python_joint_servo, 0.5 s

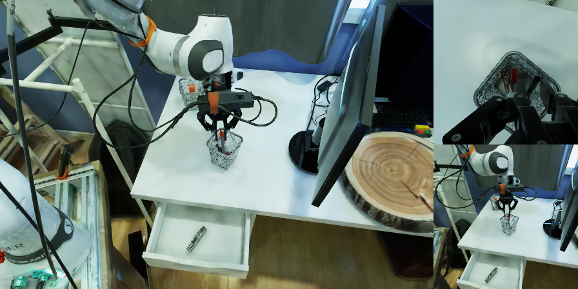R joints 41 18 -17 -127 -12 136 -42, 485 169 152, -3 -27 -96, -97 23 -3, 23. Camera 303 -320 764, 20 59 -78, 95 -33 0
arm.servo_j([0.708, 0.317, -0.291, -2.213, -0.208, 2.375, -0.736])
arm.gripper.move(0.023)

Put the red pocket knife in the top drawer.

arm.servo_j([0.739, 0.387, -0.295, -2.145, -0.257, 2.381, -0.689])
